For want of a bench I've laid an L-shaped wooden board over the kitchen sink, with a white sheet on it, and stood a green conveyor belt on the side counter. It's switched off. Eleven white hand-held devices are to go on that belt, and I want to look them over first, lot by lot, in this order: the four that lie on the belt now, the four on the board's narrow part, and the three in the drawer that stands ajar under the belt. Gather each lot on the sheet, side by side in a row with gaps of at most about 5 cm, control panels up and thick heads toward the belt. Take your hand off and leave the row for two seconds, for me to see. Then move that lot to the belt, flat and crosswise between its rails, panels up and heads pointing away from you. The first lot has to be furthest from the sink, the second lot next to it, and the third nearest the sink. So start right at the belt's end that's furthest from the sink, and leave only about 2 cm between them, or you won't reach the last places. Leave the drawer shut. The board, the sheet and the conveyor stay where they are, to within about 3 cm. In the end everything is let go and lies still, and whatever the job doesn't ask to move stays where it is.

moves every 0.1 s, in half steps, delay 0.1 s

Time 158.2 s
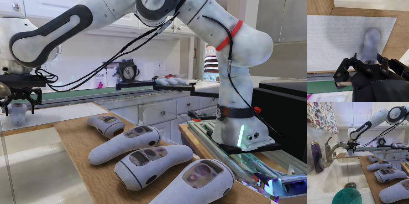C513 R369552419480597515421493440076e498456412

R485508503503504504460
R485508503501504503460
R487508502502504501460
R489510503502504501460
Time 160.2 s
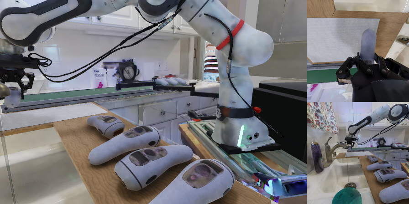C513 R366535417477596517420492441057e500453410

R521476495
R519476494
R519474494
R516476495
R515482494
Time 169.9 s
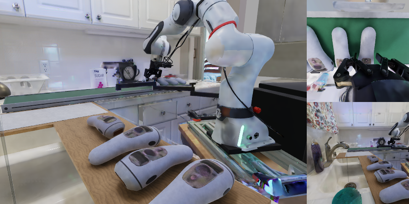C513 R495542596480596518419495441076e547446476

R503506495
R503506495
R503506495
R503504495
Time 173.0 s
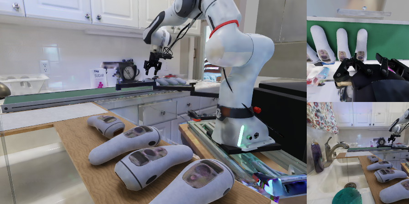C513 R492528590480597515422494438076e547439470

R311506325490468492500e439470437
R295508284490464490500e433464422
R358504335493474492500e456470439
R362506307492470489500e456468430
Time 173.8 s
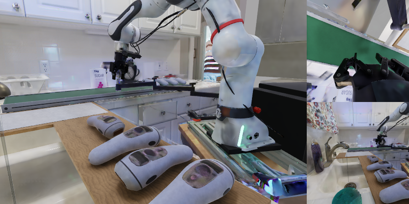C513 R439531530488599499450493414076e531432450

R424504285495468488500e482470424
R426506236496462486500e485466407
R447506199498456483500e493462396
R471504271498466487500e501470420
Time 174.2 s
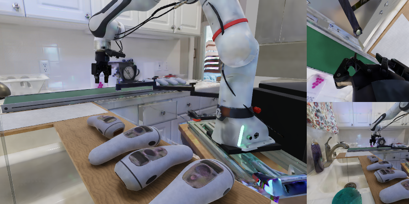C513 R426532495495600494466493406076e527428439

R484504231500460484500e507466408
R512504205501454482500e518464400
R519502280501466487500e518472426
R539502247503460486500e527470417
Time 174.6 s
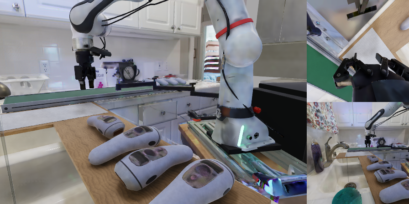C513 R423534452506600493488493401076e527424425

R569502234504454484500e540468415
R560500305504466489500e534476439
R582500285505462487500e544474433
R606500282507458488500e554472436
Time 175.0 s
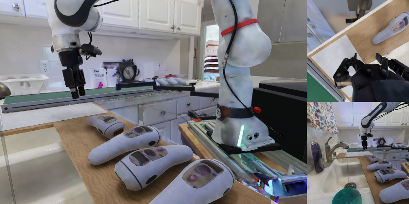C513 R432535410517599497512495401076e531420411

R635502271509450484500e563472436
R657502274510448485500e571472438
R665498296511450488500e574472449
R661496333512454491500e573474463
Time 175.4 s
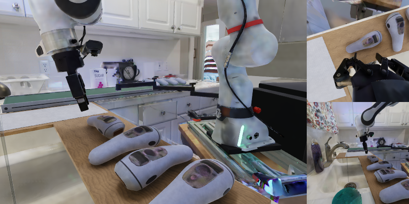C513 R454536375526596507538496408076e539416402

R647496373511460492500e566478475
R629496407509466496500e558482486
R603496433506472497500e548486492
R577494456505480498500e538488498
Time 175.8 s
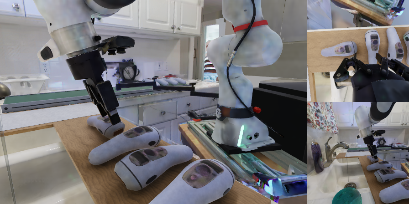C513 R477537356529594518557499418076e547414397

R547494473504488500500e525492500
R519492486e514496503
R501494494
R491494495
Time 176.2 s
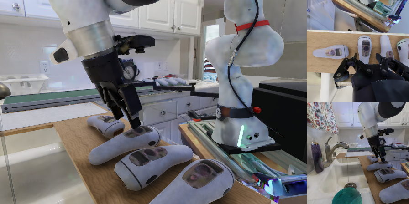C513 R484537354528593522562500421076e551413397

R489494494
R489494494
R489494494
R489494494
R490494492
R490496492
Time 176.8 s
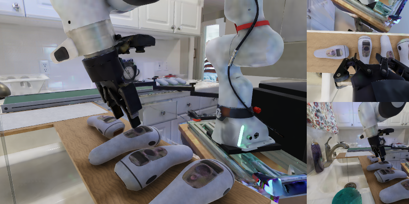C513 R484536354528594522561500421076e551413397

R493498492
R496500495
R496502498
R498504499
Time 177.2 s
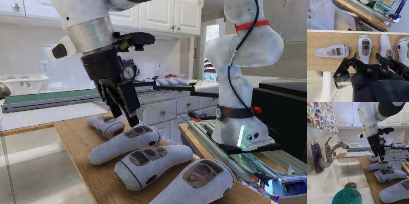C513 R483535353527594521561501421076e551413397

R498504499
R498504499
R498504499
R498504499
R498504499
R498504499
R498504499
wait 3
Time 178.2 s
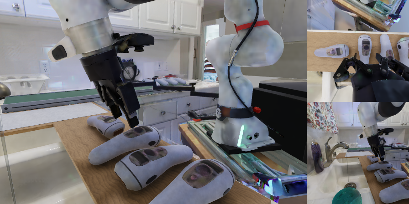C513 R483536353528594522561500421076e551413397

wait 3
R504520502
R507542504
R510562508
R513574509
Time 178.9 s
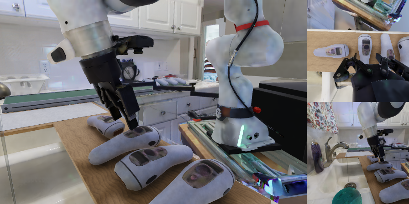C513 R483538353528594522561500421076e550413396

R517574511
R516568513
R512552511
R510540510
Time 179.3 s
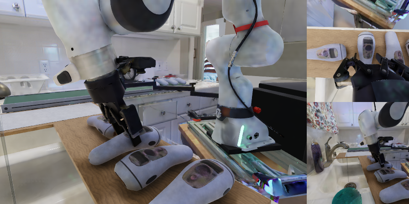C513 R484549354528593522561500421076e546415394

R507522508
R505512507
R504504505
R504502505
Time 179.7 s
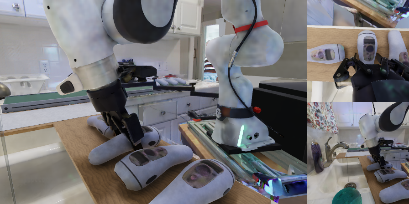C513 R485552354528593522561500421076e545416393

R504502505498502504460
R504502505498502504460
R506502506499502502460
R506498506499500502460
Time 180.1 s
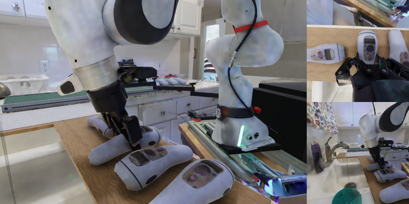C513 R485553354528594522561500421061e545416393

R506498506499500502460
R506498506500500500460
R506498506500500500460
R506498506
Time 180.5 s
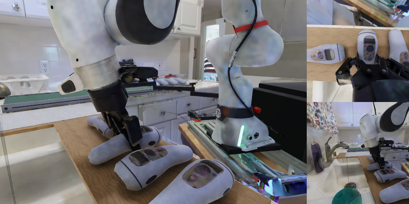C513 R485553354527594521561500421060e545415393

R504498505
R503498504
hold
R498484499
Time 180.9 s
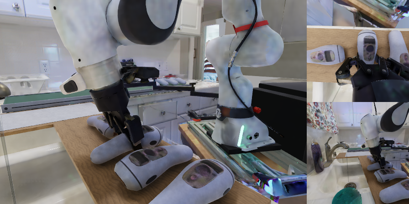C513 R485553355527594521561500421060e546415394

R495470497
R478430499
R462388499500496500490
R462396498
R469420494
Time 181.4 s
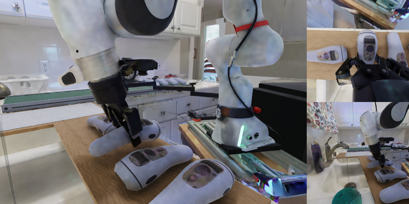C513 R484546356527594522560501420060e548414395

R482454495
R491480495500494496490
R492490493500494496490
R490492492
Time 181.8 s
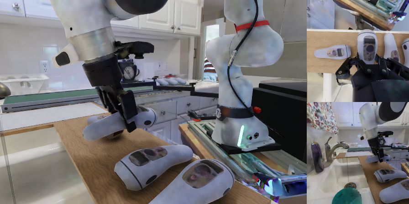C513 R482539356526594521561501421060e551413398

R489494491
R490498492
R494502494
R497504496
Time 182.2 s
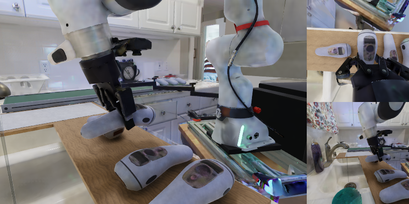C513 R481538355526594522562500422060e550413397

R501504498
hold
hold
hold
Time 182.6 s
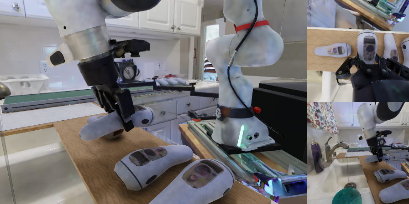C513 R480539355527594522563500422060e549413397

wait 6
R481484514500490500490
R458470531500480500490
R443462542500472500490
R428466556500468500490
R421476564500466500490
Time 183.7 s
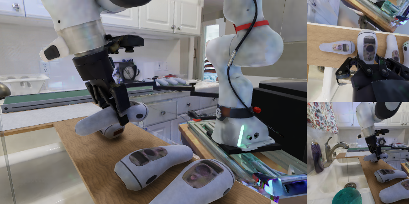C513 R476535358525594524569500428060e549413397

R426484564503466499490
R426492564503466499490
R422498562503464499490
R422504558503466499490
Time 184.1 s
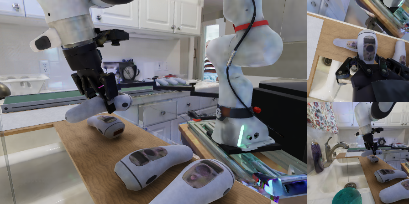C513 R465531367520594527580500440060e547413399

R417506559503464499490
R413508559503462499490
R413508555500464500490
R410508555499464502490
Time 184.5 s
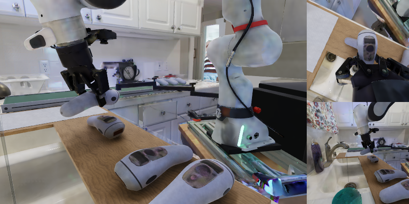C513 R456530377516594531589499454060e545414399

R407508556499462502490
R410508555501464503490
R407508556501462503490
R406508555501462503490
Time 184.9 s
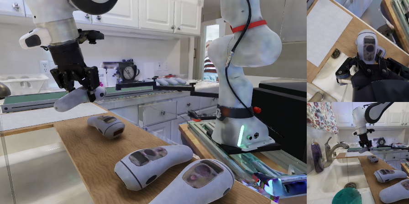C513 R444529386511594533596499472060e541416400

R409510553501464503490
R407508556501462503490
R405508557501462503490
R408508555501462503490
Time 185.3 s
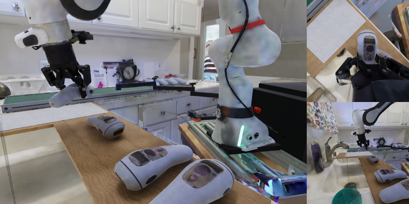C513 R434528395505594534599499489060e537418401

R406508555501462503490
R405508557501462503490
R407508554500462504490
R405508557500462504490
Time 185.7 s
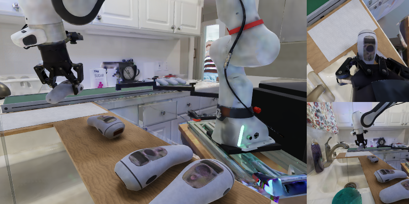C513 R423527404500594534600498506060e533419402

R402508558503460504490
R406508555503462504490
R403508556503462504490
R402508558501462503490
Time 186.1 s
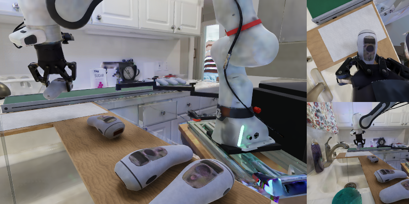C513 R414527411494594533598499521060e529422404

R404508554501462503490
R404514554500462504490
R402522553498462504490
R406528546498464504490
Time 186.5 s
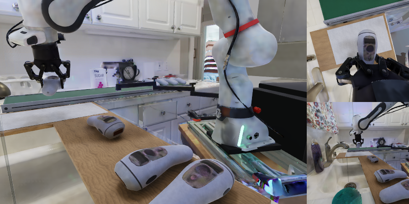C513 R402526422488594533592498539060e523426406

R411546542496464503490
R413564537495464504490
R422572530495466504490
R435582523495476504490
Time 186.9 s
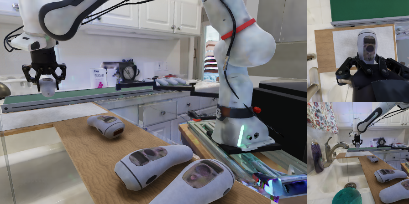C513 R393531430483594530584498554060e517430409

R446584516496484503490
R453578506495490504490
R459570500495494504490
R463554496495496504490
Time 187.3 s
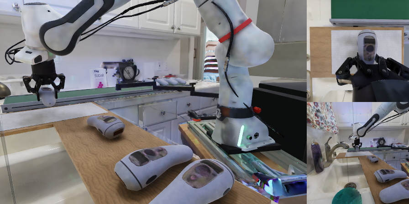C513 R389541434482594529581497558060e512436411

R468546496495496504490
R471538495497496505490
R473536494496496507490
R475534495496496507490
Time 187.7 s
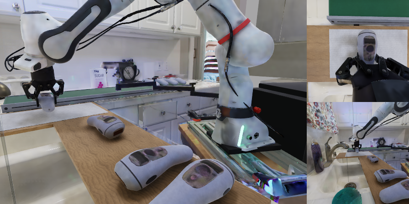C513 R387545434482594529581497558060e509439411

R479532497497496505490
R479532497497498505490
R479532497497498505490
R480530496497498505490
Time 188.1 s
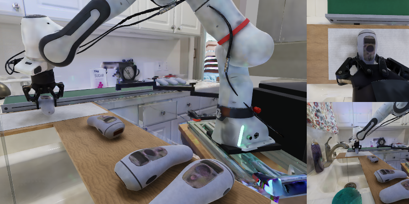C513 R387548435482594529581497558060e508440412

R480526496497498505490
R480520496497498505490
R480516496497498505490
R481514494497498505490
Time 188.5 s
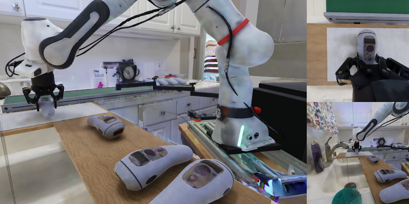C513 R387550435482594529581497558060e507441412

R482514495497498505517
R485514494497498505517
R490512497496498503517
R496508498497498501510
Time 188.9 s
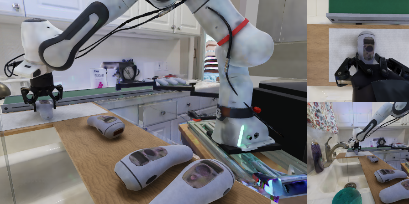C513 R384551435480594528581500559075e506442412

R501508498
R504506497
R505504496
R504502497
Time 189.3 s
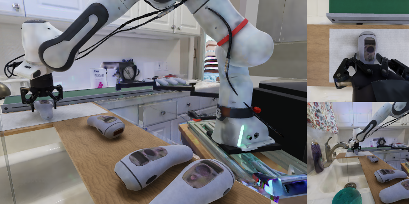C513 R384551435479594527580500559077e506443412

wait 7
R505486496
R506472494
R525436480
R543400467
R571402454
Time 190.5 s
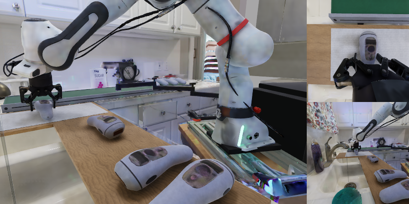C513 R383547433478594526580502560077e508440412

R597416448502498496500
R609442448
R619468449503500495500
R619482454
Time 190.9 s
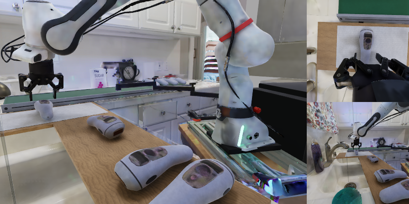C513 R391538425478594525578502562077e515432410

R613488457504502497500
R609488455504500500500
R609488455
R604486457
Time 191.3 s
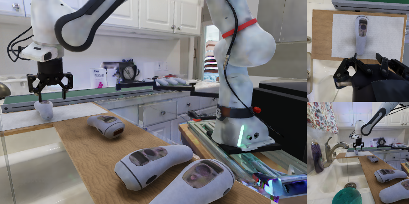C513 R406538417480595525577500563077e525424408

R606486458503500504500
R606484458
R602486460
R603486458504500505500
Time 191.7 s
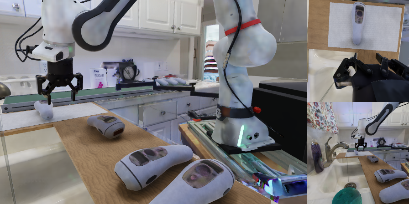C513 R418538410480595525576499565077e534419407

R602486456
R598486458
R598486458503500504500
R598484458
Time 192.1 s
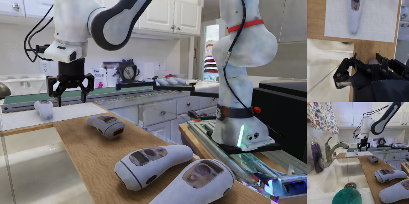C513 R429538403480595525575499566077e541415406

R595484461502500505500
R595484461502500505500
R595486461502500505500
R590486465502500505500
